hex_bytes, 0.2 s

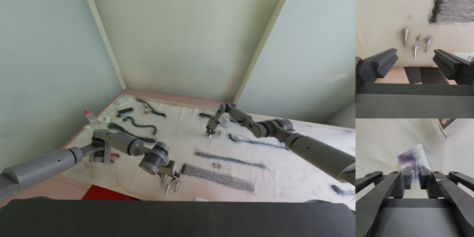R 285 854 630, -6 99 12, 47 13 -87, 14. L -62 740 218, 0 100 -1, 97 0 -24, 72. Base. Camera 892, 0 72 69, 100 0 0

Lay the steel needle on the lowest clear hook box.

800800809800800800C0A800800800800800800003800800800
